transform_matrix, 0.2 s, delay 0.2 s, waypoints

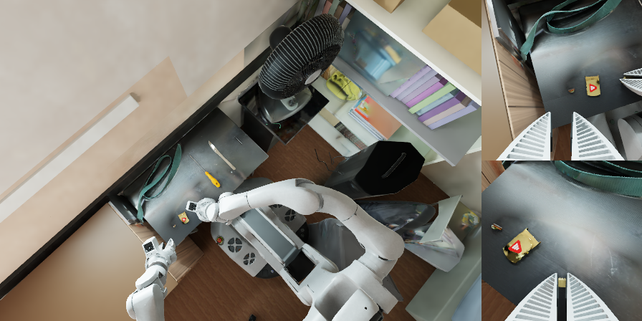R 595 159 18, 36 21 -91, 53 -85 1, 11. L 557 349 146, 30 -9 -95, -30 -95 -1, 28. Camera 415 35 1300, 15 -15 -98, -70 -71 0
right matrix: 0.767 0.534 0.356 0.595 0.489 -0.846 0.214 0.159 0.415 0.010 -0.910 0.018; gripper: 0.011
left matrix: 0.905 -0.304 0.299 0.557 -0.290 -0.953 -0.090 0.349 0.312 -0.005 -0.950 0.146; gripper: 0.028

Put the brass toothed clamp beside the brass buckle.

right matrix: 0.764 0.549 0.340 0.592 0.503 -0.836 0.220 0.173 0.405 0.003 -0.914 0.017
left matrix: 0.905 -0.304 0.299 0.558 -0.290 -0.953 -0.089 0.349 0.311 -0.006 -0.950 0.146; gripper: 0.029
